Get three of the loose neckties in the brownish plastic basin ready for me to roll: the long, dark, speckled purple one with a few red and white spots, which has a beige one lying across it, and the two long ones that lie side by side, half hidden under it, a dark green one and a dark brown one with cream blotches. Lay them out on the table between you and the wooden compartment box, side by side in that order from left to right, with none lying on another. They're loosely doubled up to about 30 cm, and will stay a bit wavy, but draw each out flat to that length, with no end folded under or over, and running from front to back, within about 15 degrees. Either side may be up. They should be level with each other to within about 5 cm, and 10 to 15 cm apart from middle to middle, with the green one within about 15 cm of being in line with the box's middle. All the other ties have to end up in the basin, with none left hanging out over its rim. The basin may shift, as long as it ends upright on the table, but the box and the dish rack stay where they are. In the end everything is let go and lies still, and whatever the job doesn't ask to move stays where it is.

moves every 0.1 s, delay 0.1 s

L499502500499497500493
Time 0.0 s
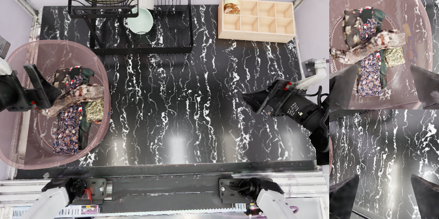C579 R570627289459556572586549512087 L423616288512575565599485498088

L499503501499495499493
L497509501497487497494
L495513502495480496500
L494518503493470494500
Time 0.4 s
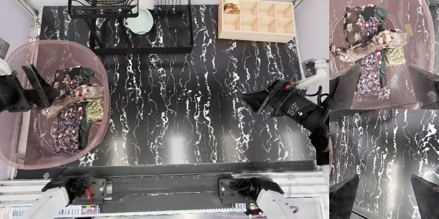C579 R570627289459556572586549512087 L422618287509577564599485505081

L492519506493463494500
L490523508492457493500
L488524509492454493500
L487524509493452493500
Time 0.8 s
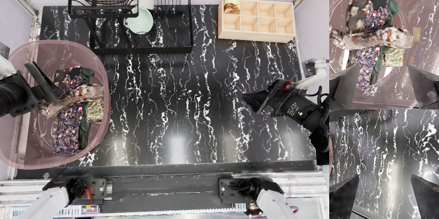C579 R570627289459556572586549512087 L420625287493584554589481541080

L486524507493451493500
L487525504492451493500
L487526502491451493500
L488525501490451493500
